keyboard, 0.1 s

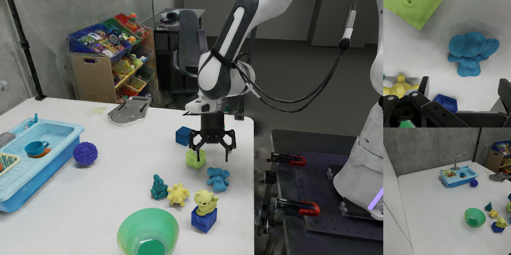R 68 557 660, 2 93 -36, 100 -4 -6, 87. Camera 646, 0 54 84, 100 0 0

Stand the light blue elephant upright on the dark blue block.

> d1 f7 w3 i1 e1 j1
